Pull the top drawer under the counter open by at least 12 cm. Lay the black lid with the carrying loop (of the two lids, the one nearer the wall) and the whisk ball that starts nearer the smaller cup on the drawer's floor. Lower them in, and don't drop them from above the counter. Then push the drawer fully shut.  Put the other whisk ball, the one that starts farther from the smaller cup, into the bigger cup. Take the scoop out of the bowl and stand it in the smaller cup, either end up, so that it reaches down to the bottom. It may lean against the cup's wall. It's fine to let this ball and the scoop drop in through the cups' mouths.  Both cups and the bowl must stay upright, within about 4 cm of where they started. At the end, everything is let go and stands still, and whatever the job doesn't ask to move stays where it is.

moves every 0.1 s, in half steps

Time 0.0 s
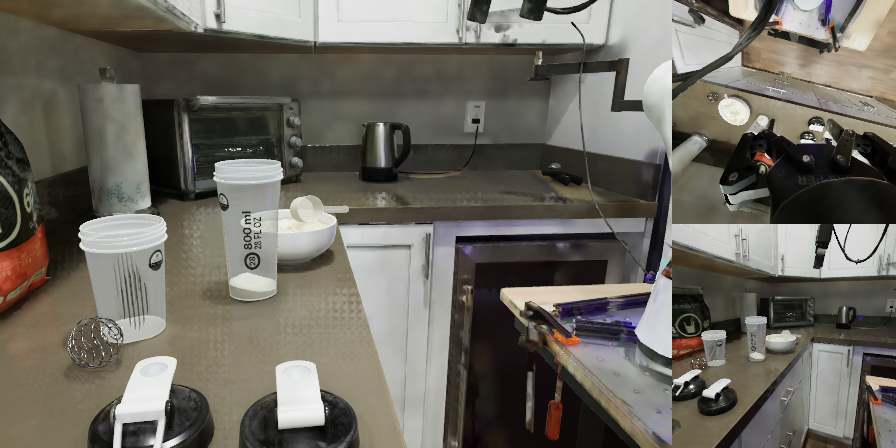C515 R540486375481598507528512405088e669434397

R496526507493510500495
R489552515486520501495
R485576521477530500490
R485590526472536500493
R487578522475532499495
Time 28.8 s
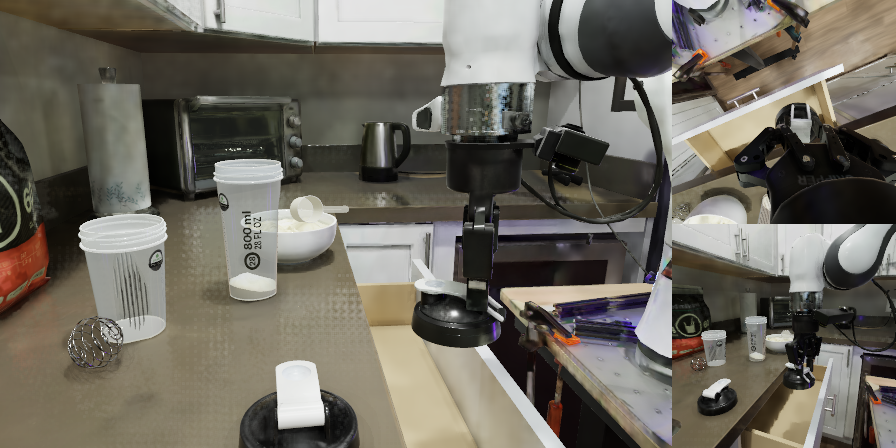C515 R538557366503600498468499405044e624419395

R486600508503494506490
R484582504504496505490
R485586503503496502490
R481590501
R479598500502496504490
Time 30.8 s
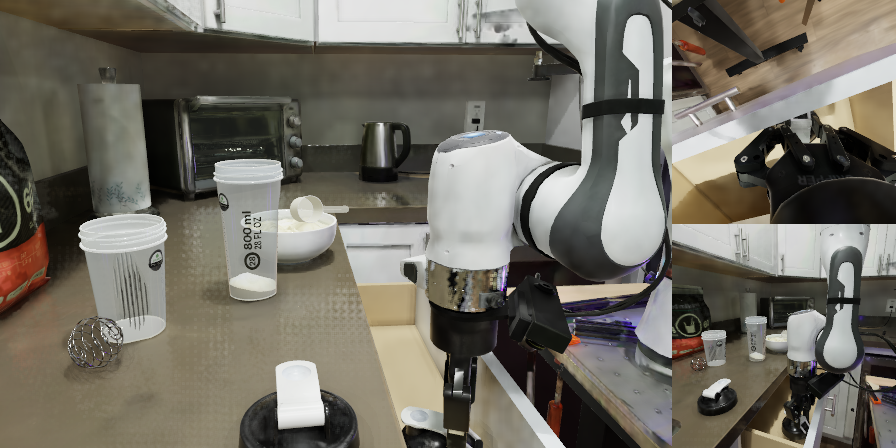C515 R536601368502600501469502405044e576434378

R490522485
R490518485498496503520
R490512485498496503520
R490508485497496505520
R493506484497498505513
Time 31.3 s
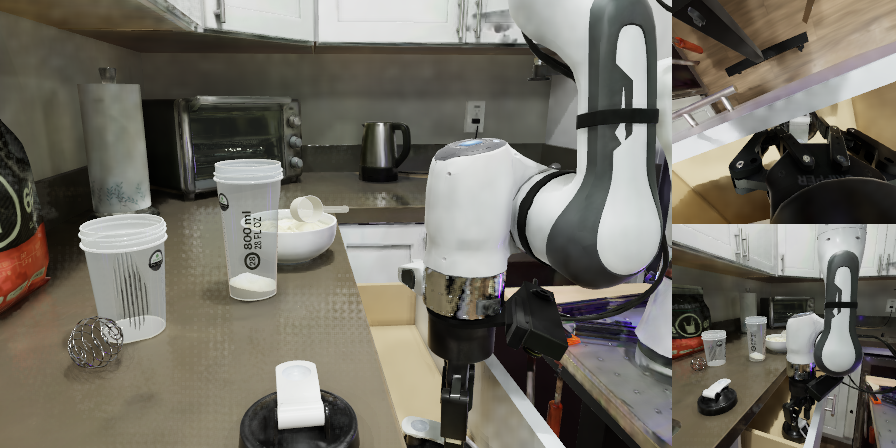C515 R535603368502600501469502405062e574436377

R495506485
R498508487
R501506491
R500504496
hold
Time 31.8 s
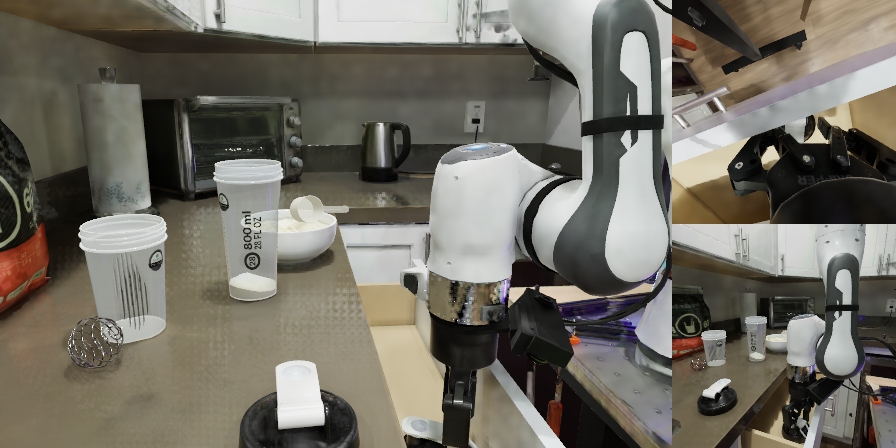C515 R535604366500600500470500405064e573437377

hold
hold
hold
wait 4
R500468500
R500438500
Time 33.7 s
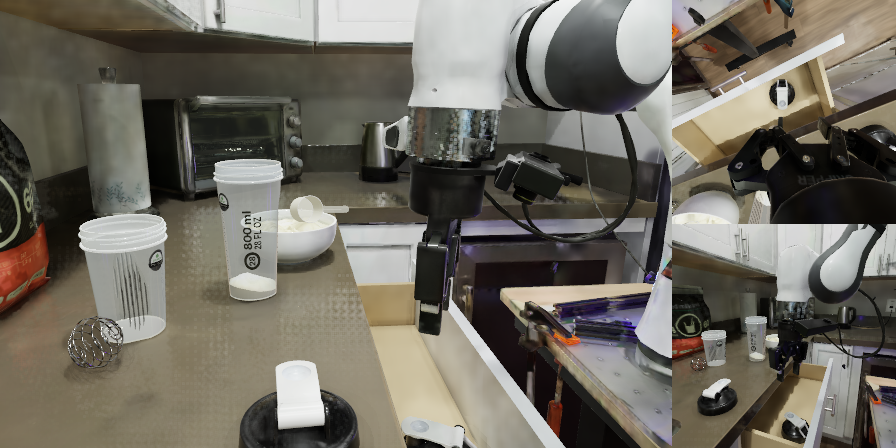C515 R524561363496600499464498407064e612419390

R439480501511522504500
R433494500511522502507
R423500497512522503507
R408498495511526504506
R423500497512520503500
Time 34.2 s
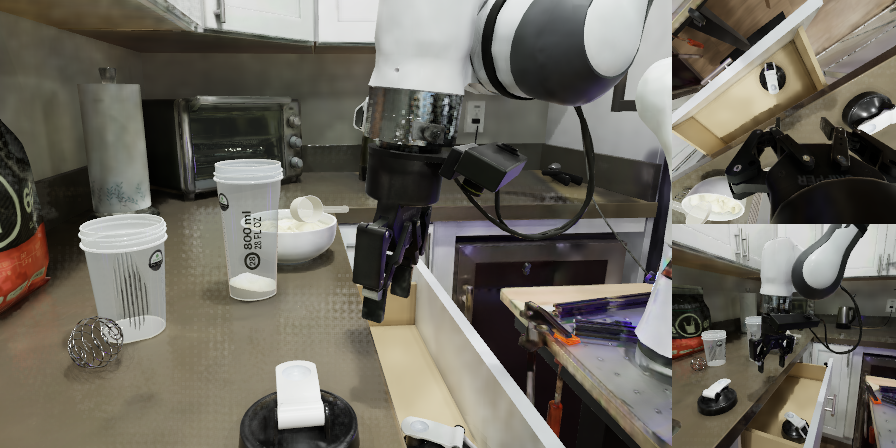C515 R510557361490599503452498413071e606421388

R420502497512522503500
R416500497512524503500
R405498495513526505500
R420498497511520504500
R418500498511522504505
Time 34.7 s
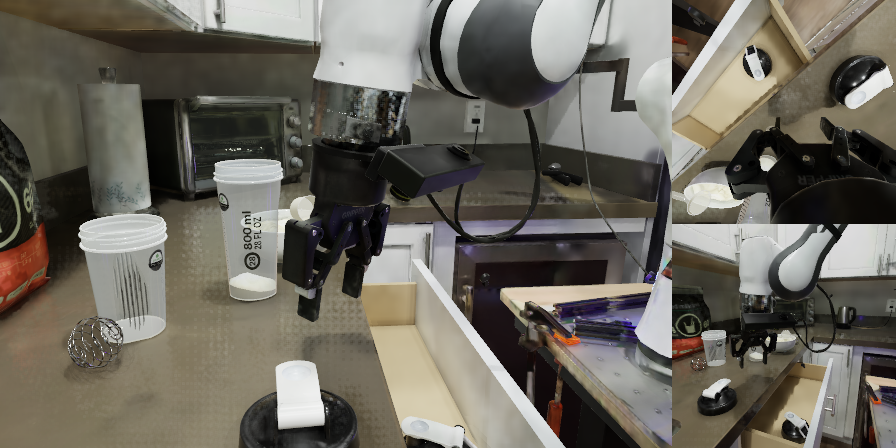C515 R496556359487599507441498420072e596423385

R414500496513524505505
R405498495515526506500
R420498497513520505500
R417500495513522505500
R412498495513524505500
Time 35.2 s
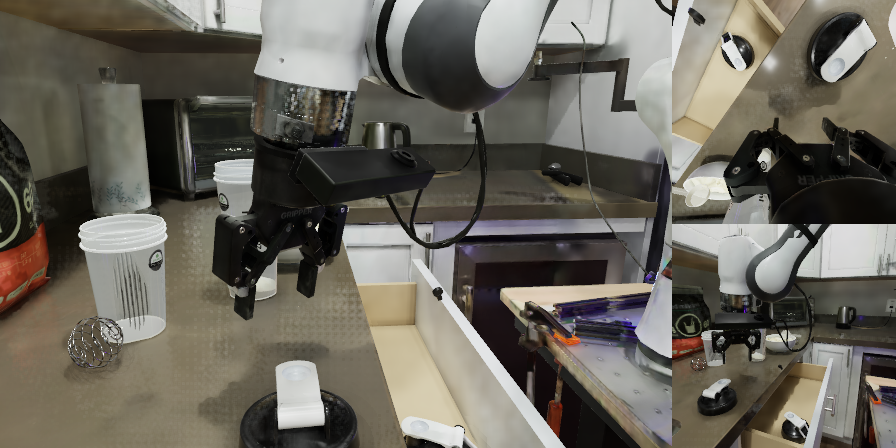C515 R482555357484598512431497428076e587427381

R401496495515526506500
R415498499515522506500
R412498500515522506500
R408498499515524506500
R399494499516526509500
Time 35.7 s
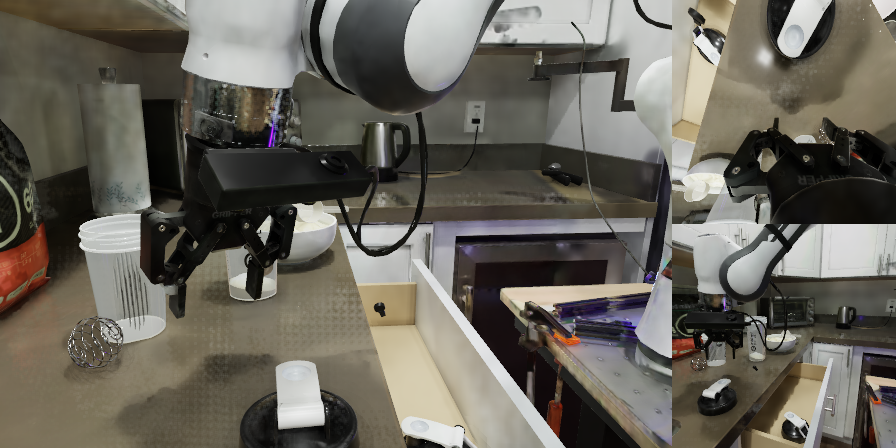C515 R467553354482597517422496438076e578433377

R412496500517522507500
R409498500517522507500
R408498499517524507500
R403494499516524509500
R409494500516522509500
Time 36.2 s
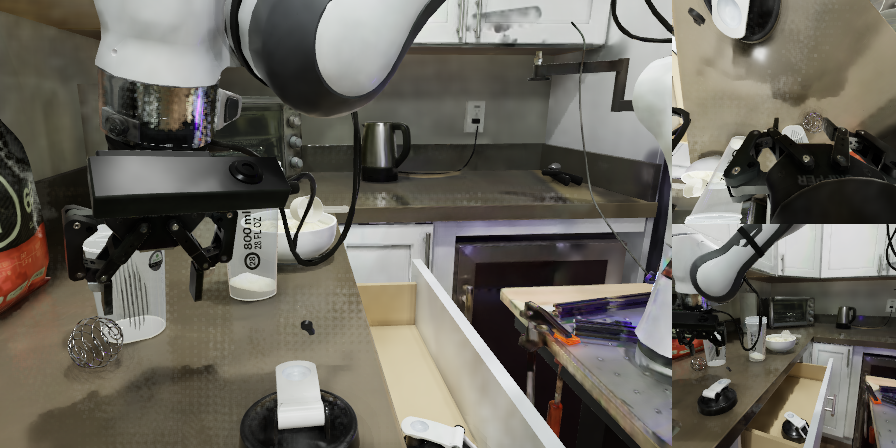C515 R453552352480595522414494449076e570441372

R421504505517518507500
R434512510515516506500
R445516514515512506500
R454516515513510505500
R461512514514510504500
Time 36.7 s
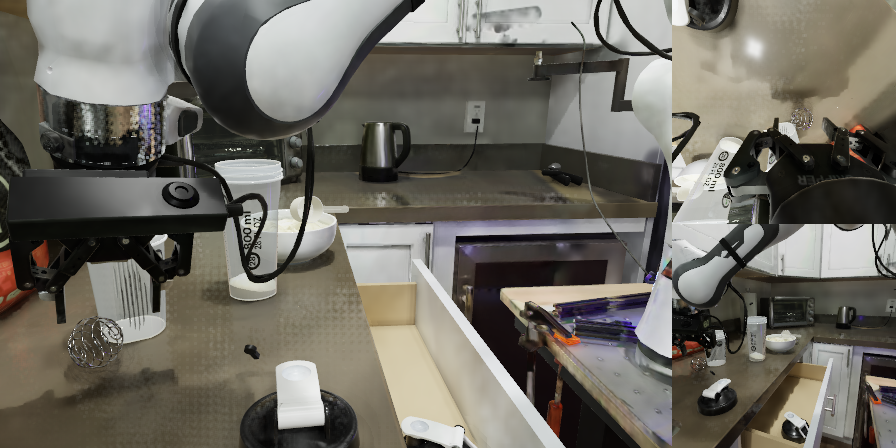C515 R443554351479594526411493455076e563448369

R467506513512508503500
R470504512512508503500
R471504513512508503500
R473506514511508504500
R477504512511508504500
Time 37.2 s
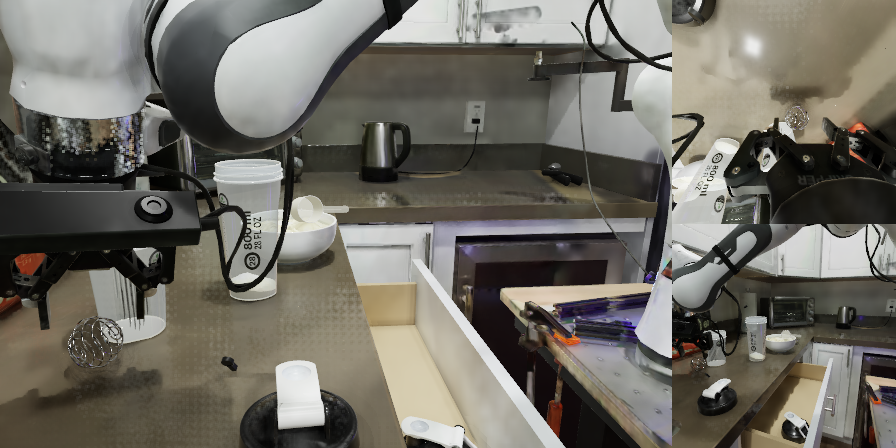C515 R439556352479594527410492457076e560452368

R483502513511506502500
R488498512511504502500
R491496511511504502500
R493496512511504502500
R495496513511504502500
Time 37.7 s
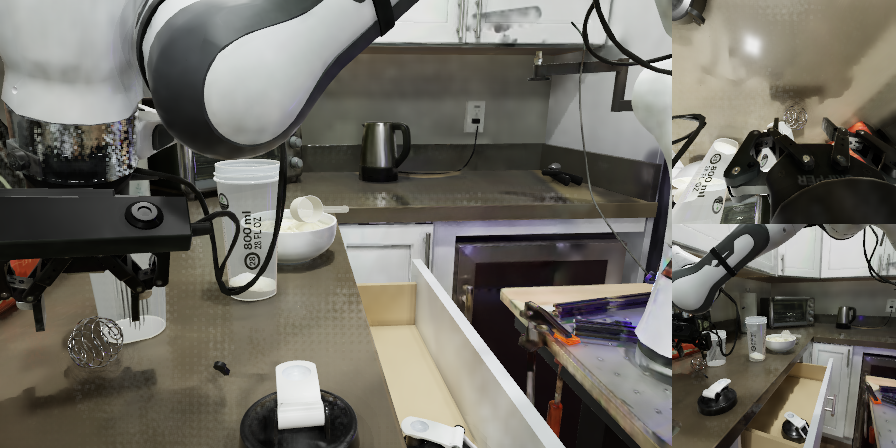C515 R438556352479593529409493458076e560454367

R494496510509502501500
R494498506506502501500
R495500504
hold
hold
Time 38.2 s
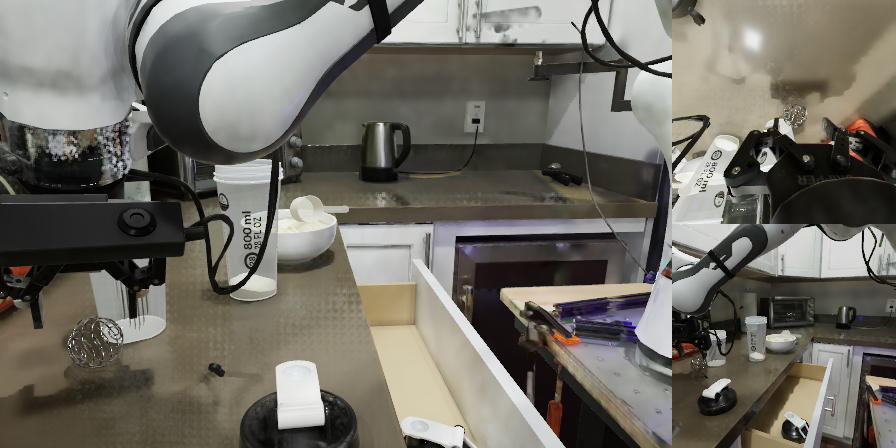C515 R437556353479592533409494459076e559455366

hold
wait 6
R501514505
R497528512
R497530512
R495538516
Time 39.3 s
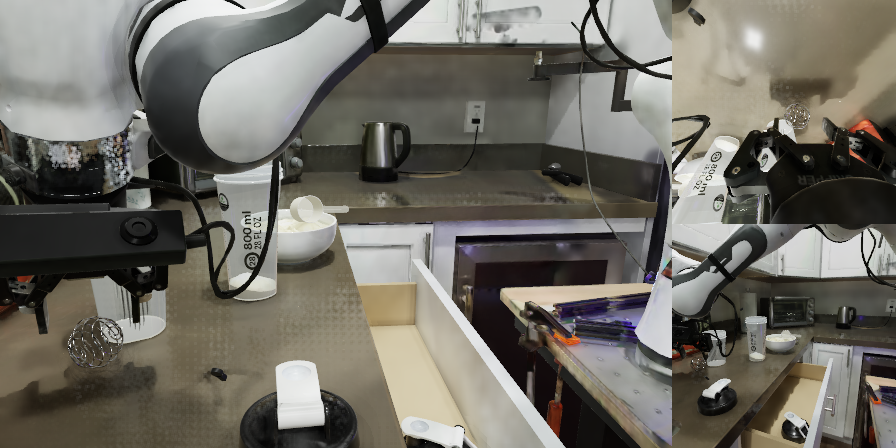C515 R438558355480592533409495460076e558456366

R492536514
R488534512
R489530510
R489526507
R490522506
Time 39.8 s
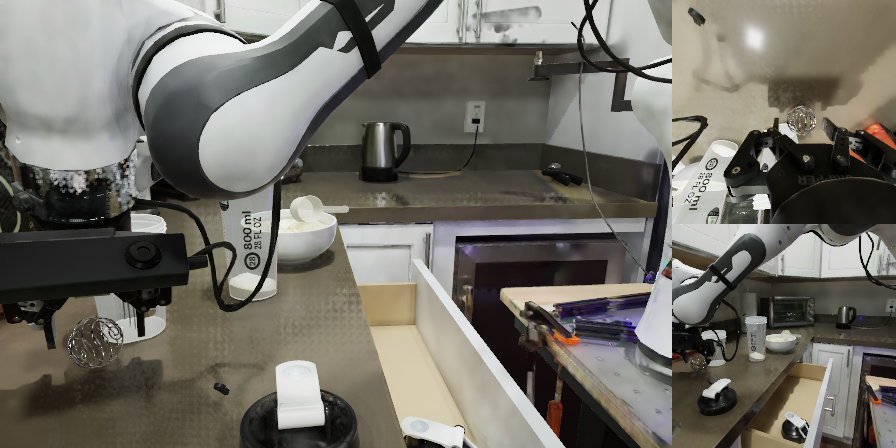C515 R437563357481592534409496460076e557458366

R490522506
R490522506
R490520506
R491516504
R492510502
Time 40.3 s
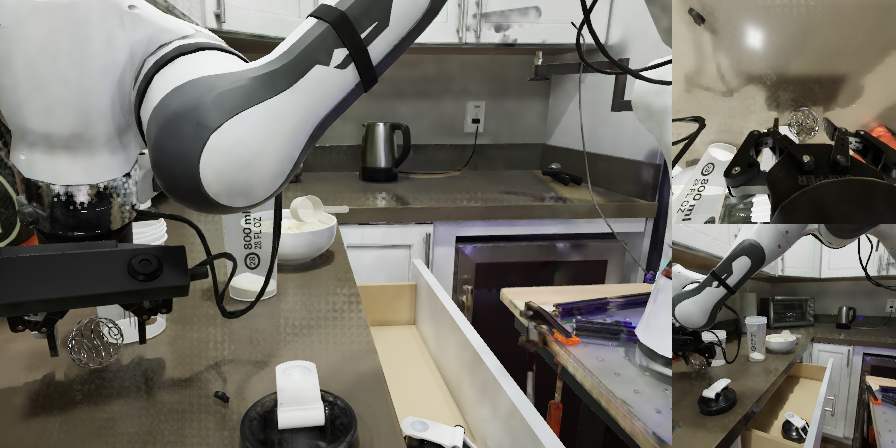C515 R437566358481592534409496460076e556459366

R491506499
R491506499
R496506500
R497506501
R502504501
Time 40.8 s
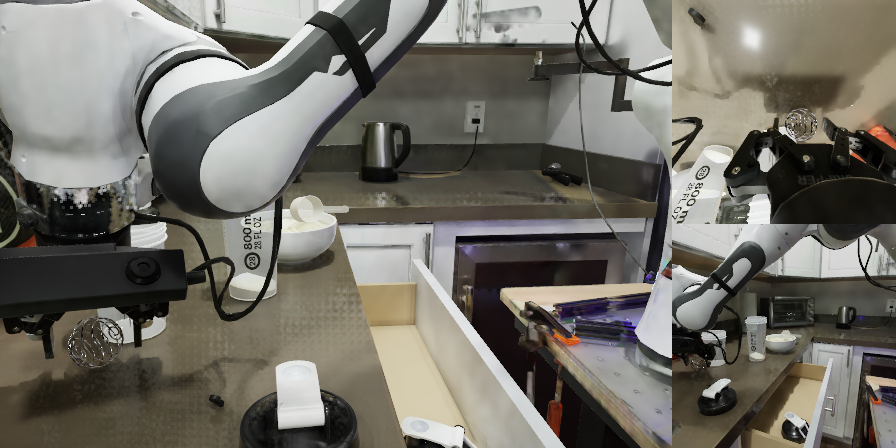C515 R436567358479592533409494459076e556460367

hold
hold
hold
hold
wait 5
R503498499500500500460
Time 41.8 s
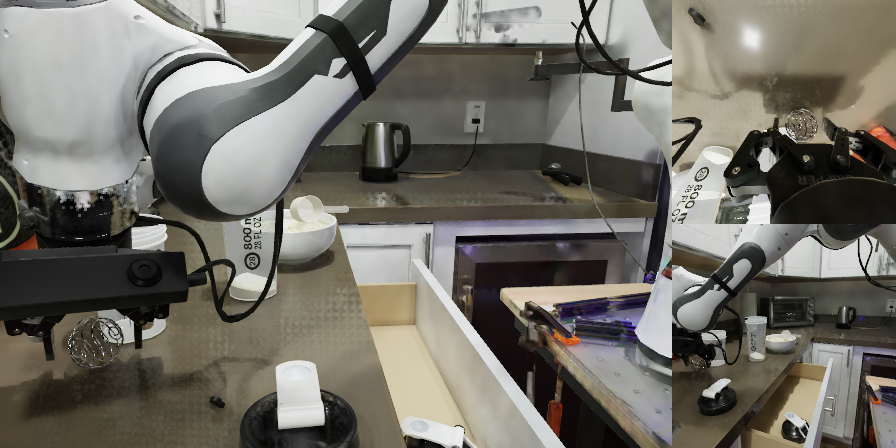C515 R436567358479592532409493459075e556460367

R503498499500500500460
R503498499500500500460
R503496499500500500460
R503496499500500500460
R503498499500500500460
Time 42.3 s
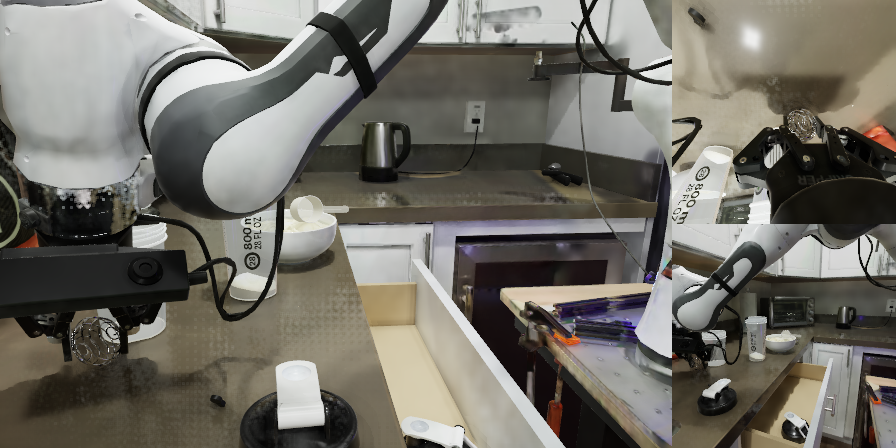C515 R436567358479592532409493459047e556459367

R501500498500500500460
R501500498500500500460
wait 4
R504478493
R508458486
R517426475
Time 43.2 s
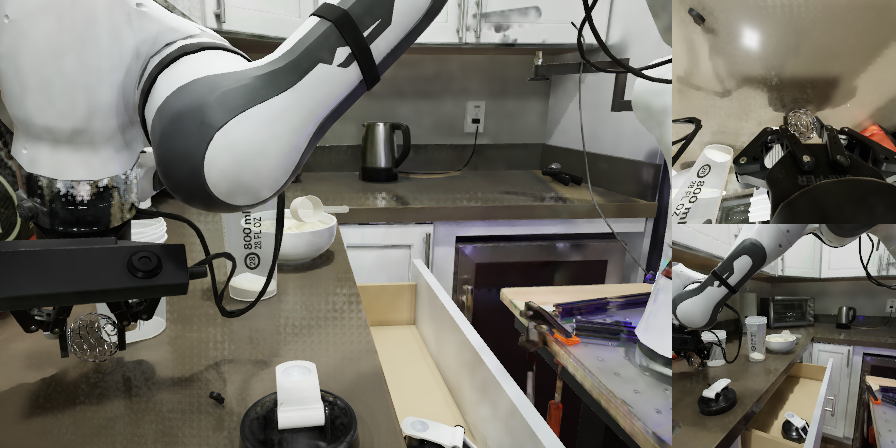C515 R436564356478592532409492459047e557458367

R527402470
R528422477
R525450489
R518482501
R514504508
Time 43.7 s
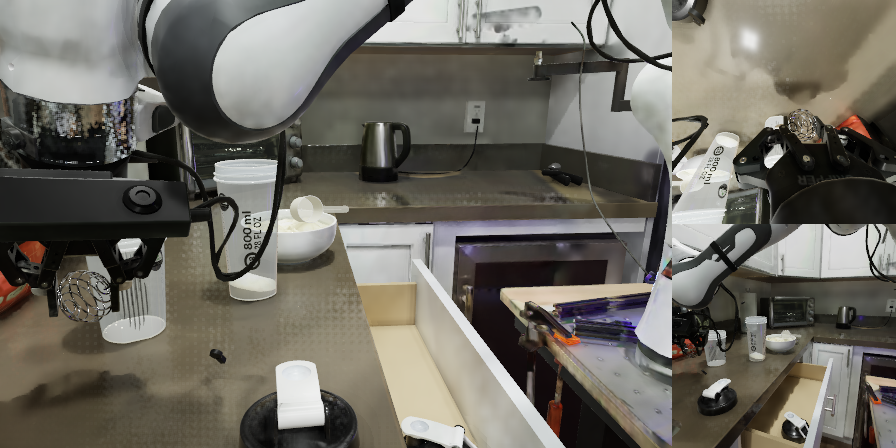C515 R438552352477592531410491458047e561452366

R510510511
R508508507
R502502504
hold
hold
